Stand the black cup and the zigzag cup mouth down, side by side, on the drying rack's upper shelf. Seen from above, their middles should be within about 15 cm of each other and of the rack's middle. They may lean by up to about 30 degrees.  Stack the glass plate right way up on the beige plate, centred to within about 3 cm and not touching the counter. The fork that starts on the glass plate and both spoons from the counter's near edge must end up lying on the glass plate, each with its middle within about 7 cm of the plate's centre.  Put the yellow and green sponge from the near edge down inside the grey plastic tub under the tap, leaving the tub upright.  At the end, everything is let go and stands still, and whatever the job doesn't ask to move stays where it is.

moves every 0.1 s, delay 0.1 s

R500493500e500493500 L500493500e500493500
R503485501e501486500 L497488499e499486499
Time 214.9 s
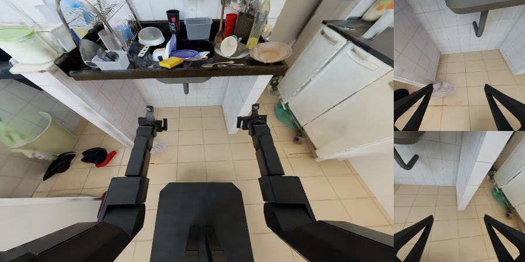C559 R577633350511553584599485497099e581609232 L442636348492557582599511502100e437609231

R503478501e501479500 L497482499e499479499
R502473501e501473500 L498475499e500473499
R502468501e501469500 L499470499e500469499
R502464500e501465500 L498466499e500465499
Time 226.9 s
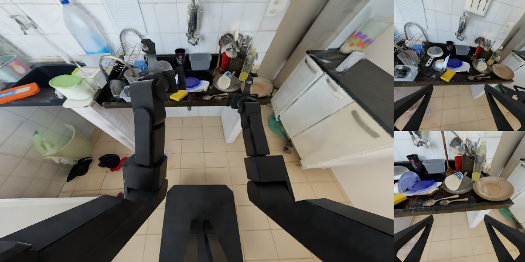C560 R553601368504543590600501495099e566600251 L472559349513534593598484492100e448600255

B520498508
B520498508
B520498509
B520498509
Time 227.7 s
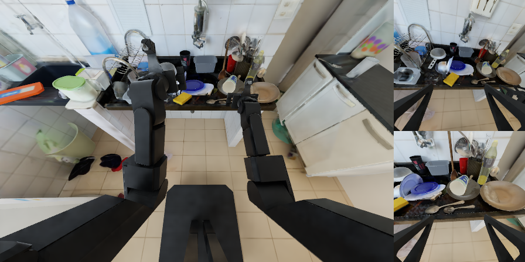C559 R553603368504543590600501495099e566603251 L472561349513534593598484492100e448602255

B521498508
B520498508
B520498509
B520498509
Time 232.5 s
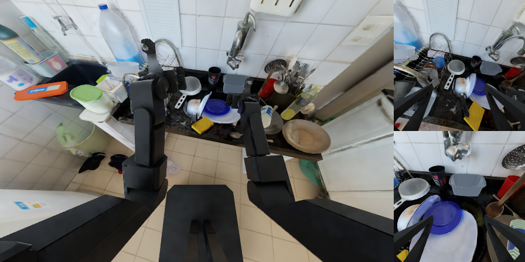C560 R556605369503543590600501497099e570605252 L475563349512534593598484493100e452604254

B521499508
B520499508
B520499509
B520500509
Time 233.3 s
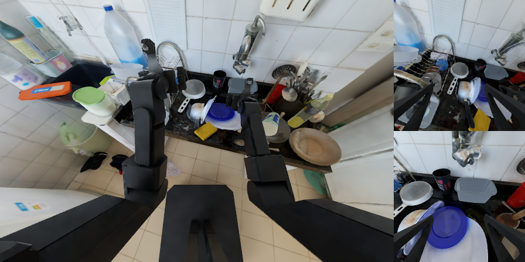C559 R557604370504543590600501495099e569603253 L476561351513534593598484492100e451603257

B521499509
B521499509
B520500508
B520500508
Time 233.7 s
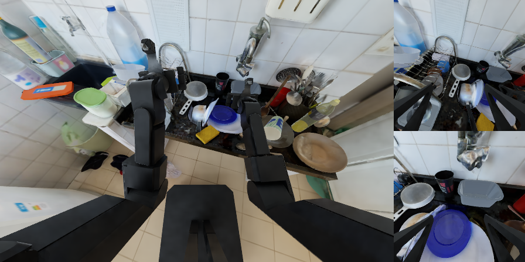C561 R555607361504543590600501495099e567607244 L474565343514534593598484492100e449606248

B520500509
B520499509
B521499509
B521499509
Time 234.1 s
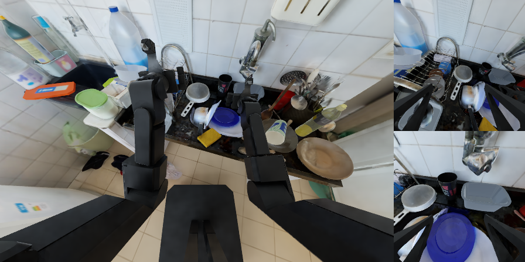C560 R555607369503543590600501496099e569606252 L475564349512534593598484493100e451606254

B521500508
B521500508
B521500509
B521499509
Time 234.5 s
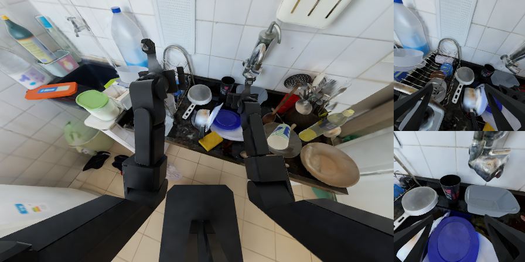C559 R556603371503543590600501496099e570603254 L476561351512534593598484493100e452602257

B520499509
B520499509
B520499509
B520500509
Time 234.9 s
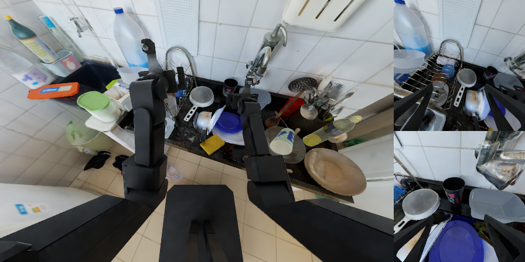C560 R560605365503543590600501496099e573604248 L479562346513534593598484493100e455604251

B516500506
B511500503
B506500501
hold
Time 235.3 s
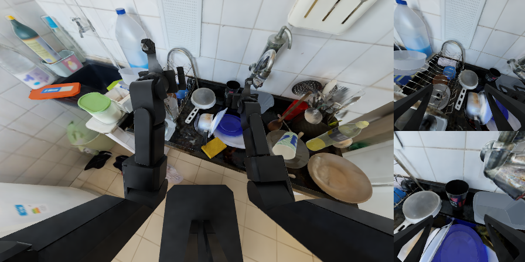C560 R556606367504543590600501495099e568606249 L475564348514534593598484492100e451605254

hold
hold
R500502506
R499504512
R498511527
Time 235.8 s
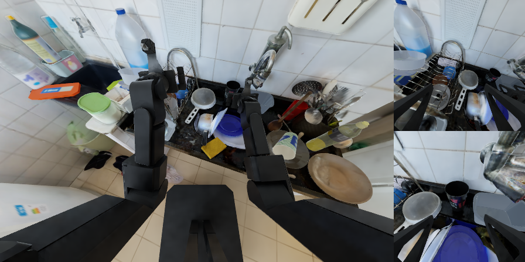C560 R556605368504541591600500495099e568606251 L475564348514534593598484492100e451605254

R497521537
R497527540496499500500
R495530539495498500500e500481537
R496530534495499501500
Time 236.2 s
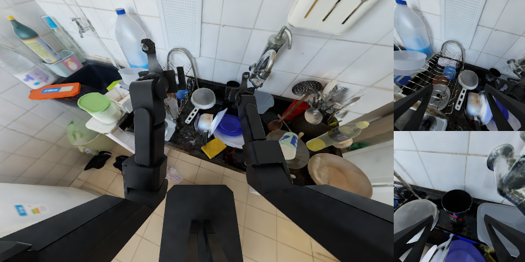C560 R556608383504539592600500495099e568601263 L475564348514534593598484492100e451605254

R498529529495500500500
R499526522496500500500
R497524517496500500500
R496519509496500501500
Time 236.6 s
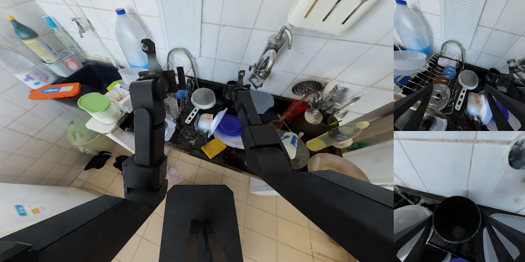C560 R557614395504540592600499495099e568595274 L475564348514534593598484492100e451605254

R495515505497499501500
R494510501
R495509499
R495506499
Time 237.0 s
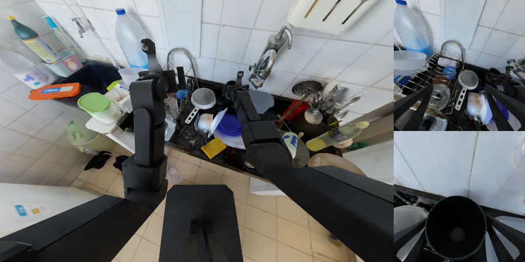C560 R557617397504541591600499496099e568592277 L475564348514534593598484492100e451605254

R495506499
R495506499
R495506499
R495504499
R497501500
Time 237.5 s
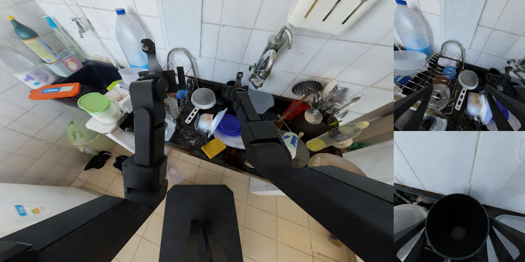C560 R556618397504542591600499496099e568592277 L475564348514534593598484492100e451605254

hold
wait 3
R499499500500500500494
R499499500500500500494
R500499500500500500488
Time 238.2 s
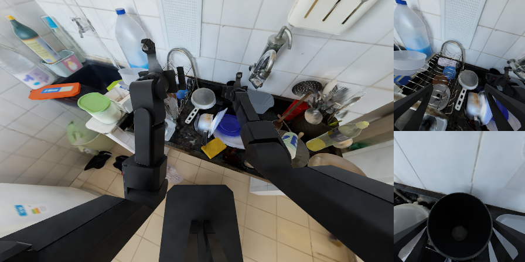C560 R556619397503542591600500496095e568592277 L475564348514534593598484492100e451605254

R500499500500500500488
R500499500500500500488
R500499500500500500488
R500499500500500500488
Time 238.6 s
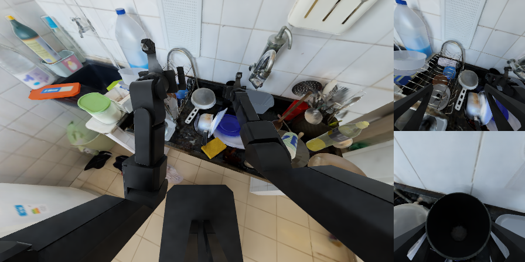C560 R555619397503542591600500496081e568592277 L475564348514534593598484492100e451605254

R501499500500500500494
R500499500500500500494
R500494499500500500494 L503502498500500496500
R499489497500500500504 L506504496500499493500
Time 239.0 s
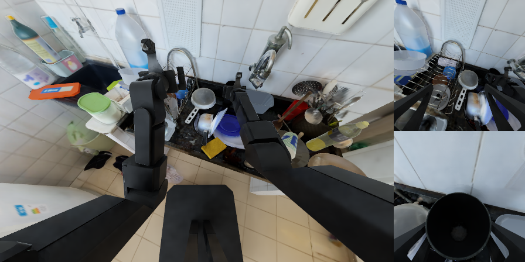C560 R555619397503542590600500496081e567593277 L475564348514534593598483491100e451606253

R494477491500500502500 L514512491499499485500
R489466485503499503500 L523521485498500478500e517508472
R476462474507497509500 L525526481497499475500e517508467
R467464466507495514500 L527523481498500477500
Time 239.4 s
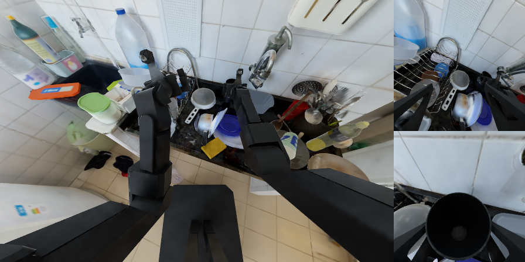C560 R552612393501544590600504498081e566595273 L480568346519529594592461494100e456608247

R466469462507494515500 L526522481497500475500
R473470464507495516500e495516467 L527522481497499474500e521504465
R484475467503497523500e498512472 L521522483497497475500e511502467
R490481469498496527500 L524523481498500478500
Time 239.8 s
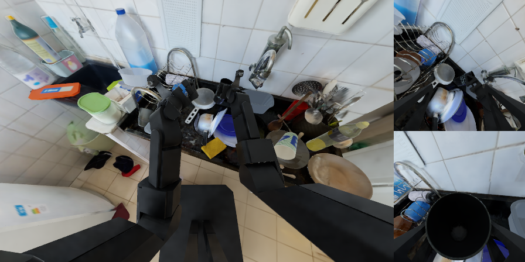C560 R538603379482537591595530506081e562602261 L489576340528521594571430495100e464610234

R494485471496495528500 L522525482497499476500
R497487472496496530500 L525526482496499474500e517498463
R503492483499499516500e499505484 L514520490496499486500e498499482
R506496493501502503500e505501493 L506513495497501500500e486500497
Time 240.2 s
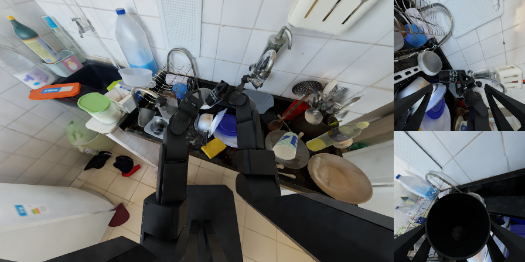C560 R533600369461532586574566510081e558606253 L497582334532511594543410496100e468610222

R505496497e506499498 L501505498e482501504
R502494487498497512500 L511510493499500490500
R503494487498498512500e503502490 L511508493500500490500e494499491
R509497483497500514500 L514522488496499487500e499498482
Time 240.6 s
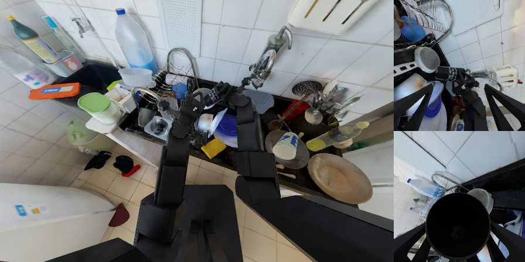C560 R531599366454528584565576510081e558607251 L499584333533508594536407495100e464611220

R500495476496496525500 L522521486498501481500
R506496484498500515500e499504484 L513524488495500490500e498498484
R501498482497498516500e501503484 L514524489494500488500e497498487
R498493478496495523500 L517511490499501486500
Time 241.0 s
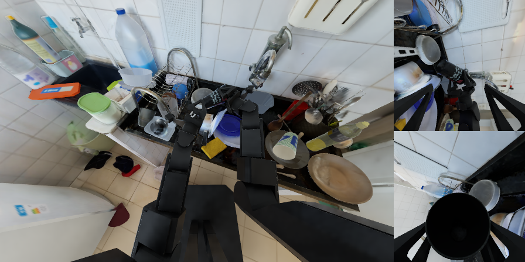C560 R530598360444518581540592507081e556608245 L504589329533503594516401498100e464610214

R502497476495497523500 L513521490497500489500
R503499479495498520500e502503480 L511520490496500491500e490499493
R500497483497498516500e509502484 L509514494496499494500e484500502
R503498488499498507500 L510506495499503500500
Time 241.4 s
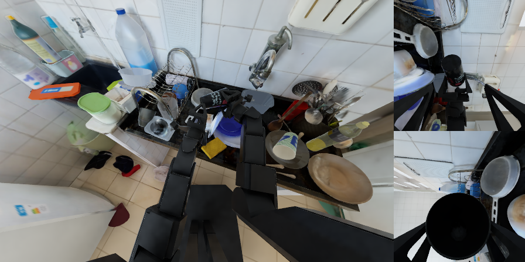C560 R528597353436502577505600501081e554609240 L508593327531499595499400499100e463610212

R505499491499499503500 L503504499
R506497494e513500494 Le489500506
R505498495e513500495 Le489500506
R506500495501500496500 L502498501
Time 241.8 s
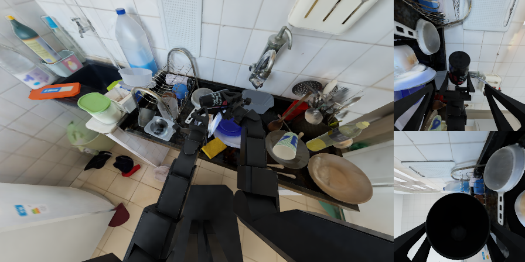C560 R528596351435499576497600499081e555610238 L509595325533500595499400501100e459610213

R505499496 L501497501
R504498496 L501497501
R504498496 L501498501
R504499497 L501498501
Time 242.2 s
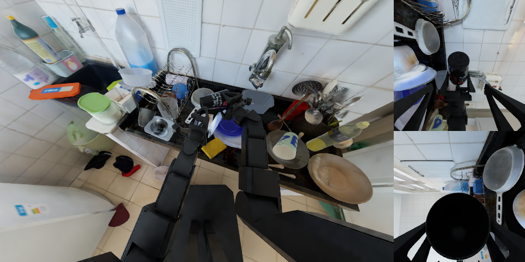C560 R528596350435499576498600500081e556610237 L509595326533500594500400500100e457610213

R503499499
hold
hold
hold
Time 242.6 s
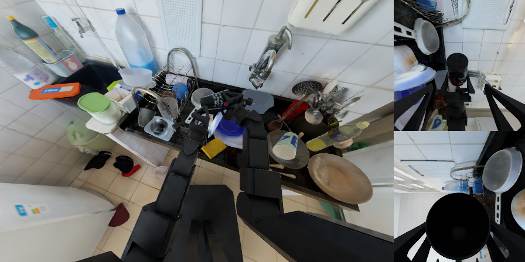C560 R529596350435500576500600500081e557610237 L509595326533500594500400500100e457610214

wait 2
L502500506
L503501512
L507501526e495501533
L510503535e495500543
L513501535
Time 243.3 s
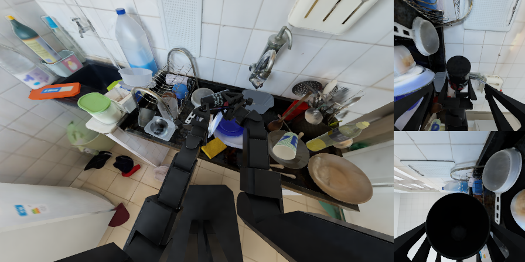C560 R529596350435500576500600500081e558610237 L511595333533499595498400500100e457611221

L508506530
L507506522
L507502519e494496526
L506498512e491496522
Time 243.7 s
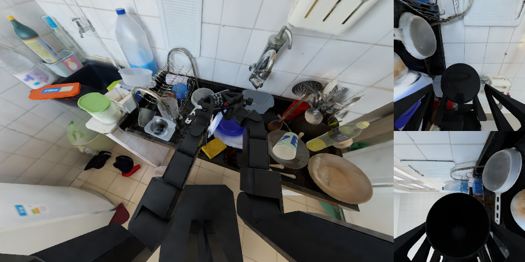C560 R529596350435500576500600500081e558610237 L514597344533500594500400500100e457610234

L506498507
L497504502
L497504500
L497502500
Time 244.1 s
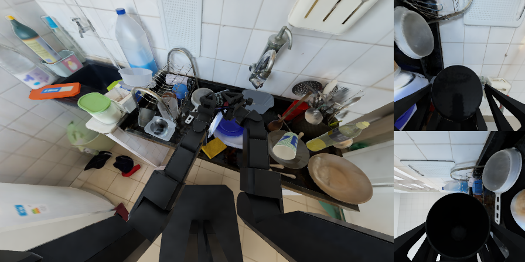C560 R529596350435500576500600500081e558610237 L517596346534499594499400500100e456609239

L497502500
L497501500
L497501500
hold
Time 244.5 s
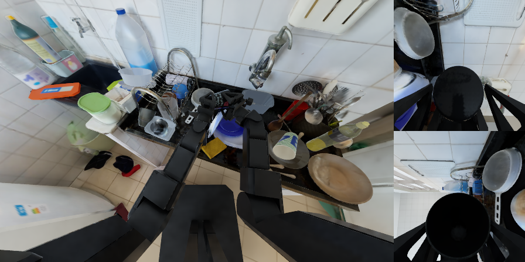C560 R529596350435500576500600500081e558610237 L517596347534500594500400500100e456609239

hold
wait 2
L499499500500500500494
L500500499500500500494
L500499500500500500488
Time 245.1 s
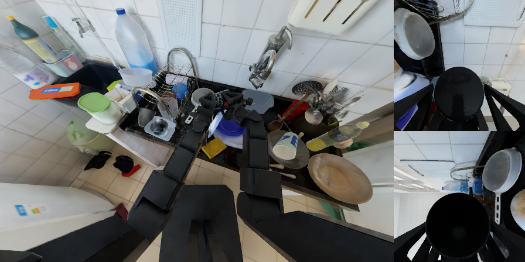C560 R529596350435500576500600500081e558610237 L516596347534500594500400500095e456609239

L500500500500500500488
L500499500500500500488
L500500499500500500488
L500499499500500500488
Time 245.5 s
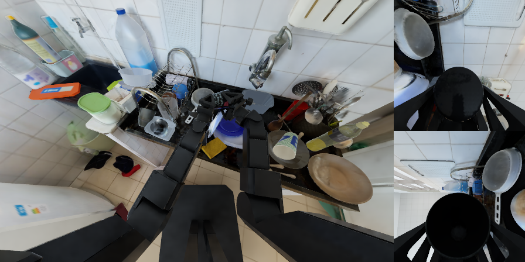C560 R529596350435500576500600500081e558610237 L516596347534499594500400499076e456609239

L500500500500500500488
L500499500500500500488
L500500499500500500488
L500499500500500500494
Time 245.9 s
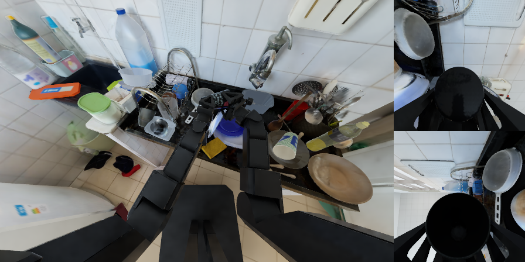C560 R529596350435500576500600500081e558610237 L516596347534499594500400499067e456609239

L500499500500500500494
R500499500500500501520 L500499500500500500494
R500499500500500501520 L500499500500500500504
R500500500500500500513 L500499500
